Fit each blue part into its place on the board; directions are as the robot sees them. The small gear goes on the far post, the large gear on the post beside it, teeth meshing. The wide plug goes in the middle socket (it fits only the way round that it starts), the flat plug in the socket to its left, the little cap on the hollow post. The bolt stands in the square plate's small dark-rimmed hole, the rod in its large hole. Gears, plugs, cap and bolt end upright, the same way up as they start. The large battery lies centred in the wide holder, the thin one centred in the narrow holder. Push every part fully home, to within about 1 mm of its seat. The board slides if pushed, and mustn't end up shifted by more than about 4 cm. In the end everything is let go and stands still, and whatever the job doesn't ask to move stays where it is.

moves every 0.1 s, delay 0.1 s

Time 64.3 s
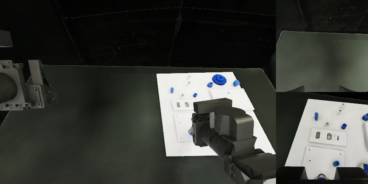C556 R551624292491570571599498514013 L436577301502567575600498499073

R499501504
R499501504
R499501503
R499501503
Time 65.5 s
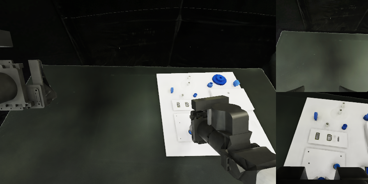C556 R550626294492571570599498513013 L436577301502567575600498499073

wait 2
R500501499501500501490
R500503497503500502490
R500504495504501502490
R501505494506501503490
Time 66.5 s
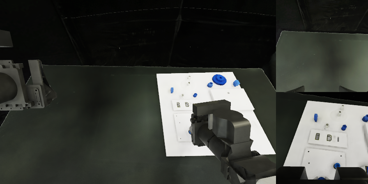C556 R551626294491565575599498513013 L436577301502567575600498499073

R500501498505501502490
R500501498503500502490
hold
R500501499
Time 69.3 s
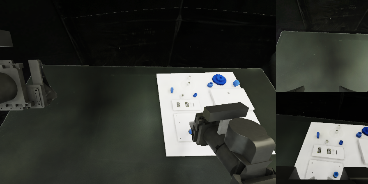C556 R550612296488545588599501513027 L436577301502567575600498499073

R526481521502504498500
R529489526497504497500
R529494528495503497505
R528499527494501498505
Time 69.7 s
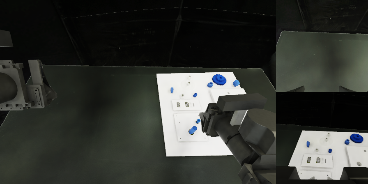C556 R560608303496545589600500505028 L436577301502567575600498499073

R530504526492501498500
R530506525492500499500
R529505526493499499500
R530505526493499499500
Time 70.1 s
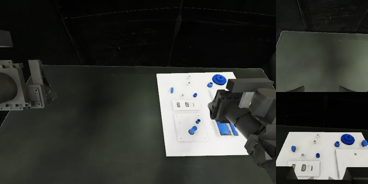C556 R570610311500550586600499500031 L436577301502567575600498499073

R530505526494498499500
R530505526495497500500
R530506525495497500500
R530506526496497500500
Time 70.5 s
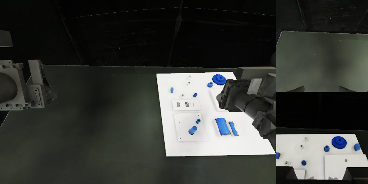C556 R581612320502554584600500498031 L436577301502567575600498499073

R530507526496496500500
R529507526497496501500
R530507526498495501500
R530507525498495501500
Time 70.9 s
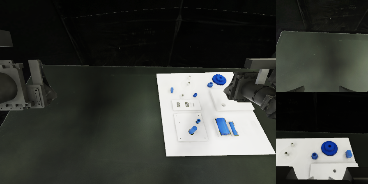C556 R594615330501556583600500499031 L436577301502567575600498499073

R530507525499494500500
R528507524499494500500
R524507521499495500500
R520507518499495500500
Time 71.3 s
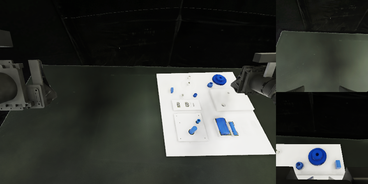C556 R605617339499555583600500501031 L436577301502567575600498499073

R515506514499496500500
R510505510499496501500
R509504508
R508504507499498500500
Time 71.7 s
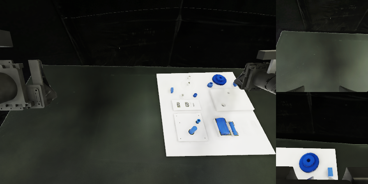C556 R610618343497554584600500503031 L436577301502567575600498499073

R508504506
R507505505
R508504506
R509504506499500500500
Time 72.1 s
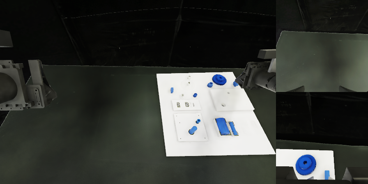C556 R612619345497554584600500504031 L436577301502567575600498499073

R508504506
R506504504
R504503503
R503502501
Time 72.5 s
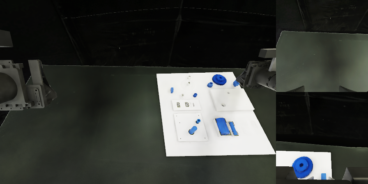C556 R613619346498553585600499503031 L436577301502567575600498499073

R502502500
R502502500
R501503499
R500503499
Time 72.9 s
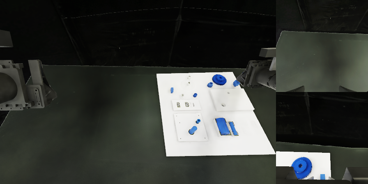C556 R614619347498554584600499503031 L436577301502567575600498499073

R499503499
hold
hold
hold
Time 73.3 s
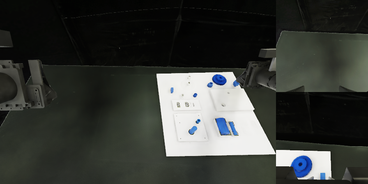C556 R614620346497555583600500504031 L436577301502567575600498499073

hold
R501503503
R501508505500500501500
R502512506
R501513506499500501500
R501510506
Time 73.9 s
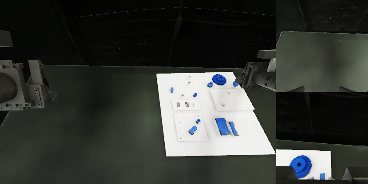C556 R614624347496557582600501504031 L436577301502567575600498499073

R501505507
R501504506500500500500
R501504507
R500505506
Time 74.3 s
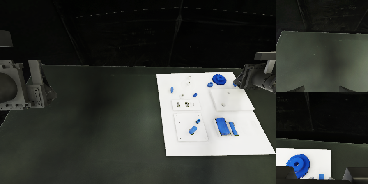C556 R615626348496557582600502504031 L436577301502567575600498499073

R499506504
R498505502
R498502502
R498500503
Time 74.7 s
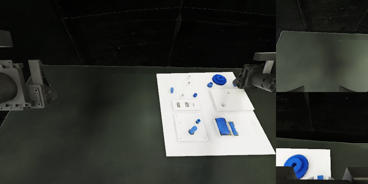C556 R615628349495558582600502504031 L436577301502567575600498499073

R498499503
R499499503
R499499503
R500499502
R501499502
R501499502
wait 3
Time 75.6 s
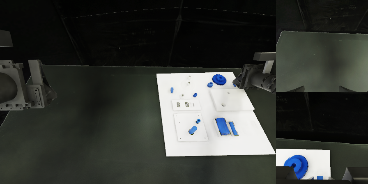C556 R615628349496557582600502504031 L436577301502567575600498499073

hold
R500500500500500500468
R500500500500500500468
R500500500500500500482
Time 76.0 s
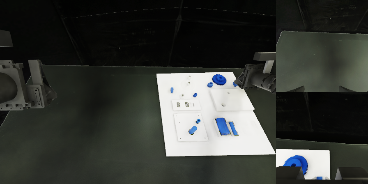C556 R616627349496557582600501504014 L436577301502567575600498499073

R500501499499500500491
R500501499499500500491
R500501499499500500491
R500492500501500500491
R500483501503500499491
R501474502504500498491
R501465502506500497491
R498452501508502495491
R496439499509504494491
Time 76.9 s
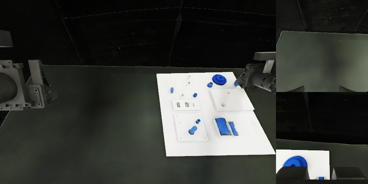C556 R616626350497556583600500503010 L436577301502567575600498499073

R482442493508505494491
R468454486506505496491
R462472482502504498491
R460487481500504499491
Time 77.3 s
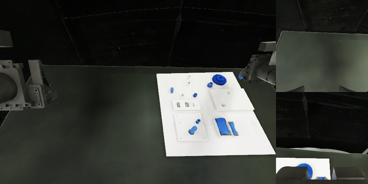C556 R609612348503551586600494500010 L436577301502567575600498499073

R463494480499505500491
R464495478499506499491
R463491479501505499491
R462487480502505498491
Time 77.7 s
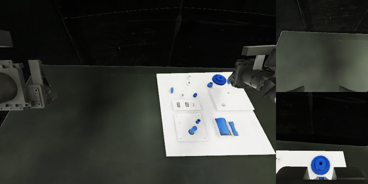C556 R597615342504556583600494499010 L436577301502567575600498499073

R462486480503505498491
R463488480503504498491
R464491479503504499491
R465493479503504499491
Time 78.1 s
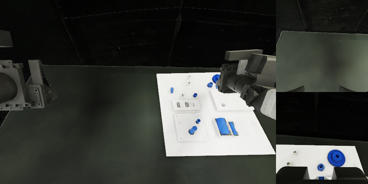C556 R581615336506557582600492498010 L436577301502567575600498499073

R477492484503504499491
R476492484504503499491
R474491483504503499491
R468493478504502499491
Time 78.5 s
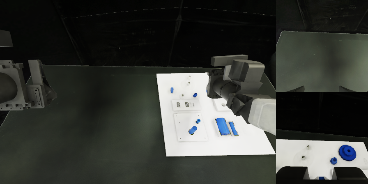C556 R572616331508557582599490497010 L436577301502567575600498499073

R474492484504501500491
R475494485503501500491
R478496486503501500491
R478499483
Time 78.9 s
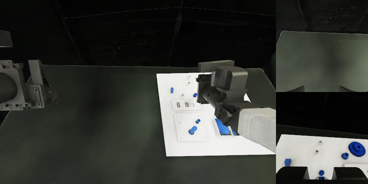C556 R562617328507557582599489499010 L436577301502567575600498499073

R476499483502500500491
R486495489
R494497492502501500491
R498499493501501500491
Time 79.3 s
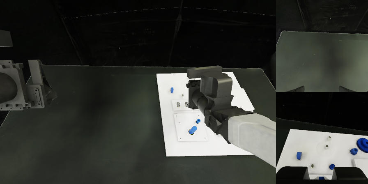C556 R555619324506558581599487501010 L436577301502567575600498499073

R497502491499501500491
R495505491
R495507490498499500491
R496510489497499500491
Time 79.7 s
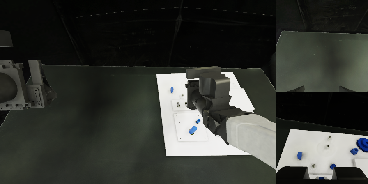C556 R554620324507558581599487501010 L436577301502567575600498499073

R497512489496499500491
R496513489495499500491
R497513489496499500491
R498511489496499500491
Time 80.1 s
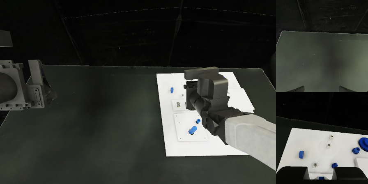C556 R553621324506559581599487502010 L436577301502567575600498499073

R499509490497500500491
R499509490497500500491
R499509490497500500491
R499509490497500500491
R500507492
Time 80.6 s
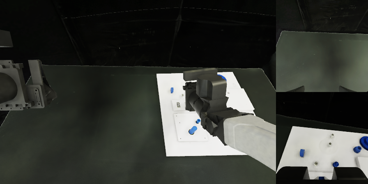C556 R553622323506560580599487502010 L436577301502567575600498499073

R500503495
R500499498
hold
hold
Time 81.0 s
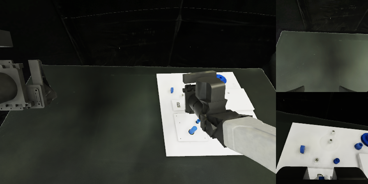C556 R553624321506561579599487503010 L436577301502567575600498499073

hold
hold
R500498500
R500498500
R500497501
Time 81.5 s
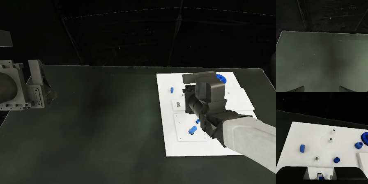C556 R553624321506562579599487503010 L436577301502567575600498499073

R500497500
R500497500
R500500503
R500504506499500500491
R500506506
R500506506
R500507506
R500507506498500500491
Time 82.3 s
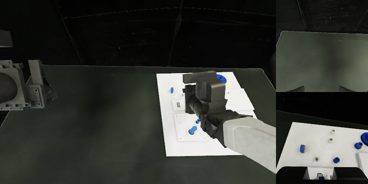C556 R553624321506561579599487503010 L436577301502567575600498499073

R500507507
R500507507
R499506508
R498505508
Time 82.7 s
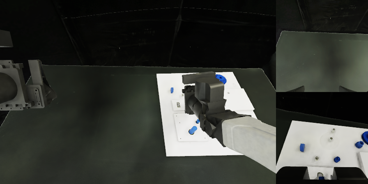C556 R553625321506562578599486503010 L436577301502567575600498499073

R498504509
R497503510
R496503511500499500491
R496503510
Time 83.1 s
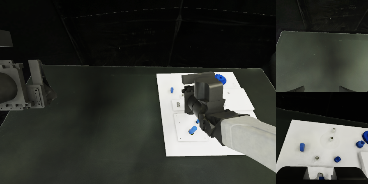C556 R553625321506563578599486503010 L436577301502567575600498499073

R496503510
R496503510
R498504509
R500505508499500500491
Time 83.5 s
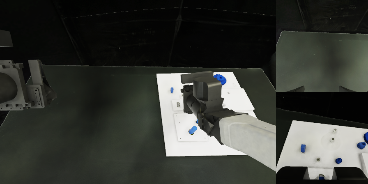C556 R552626322506563578599486503010 L436577301502567575600498499073

R500505507
R500505507
R500505507
R500505507
R500505507
R500504505
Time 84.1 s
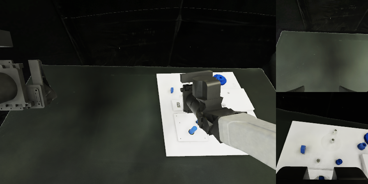C556 R552626323507563578599486503010 L436577301502567575600498499073

R499504502
R499502501
hold
hold
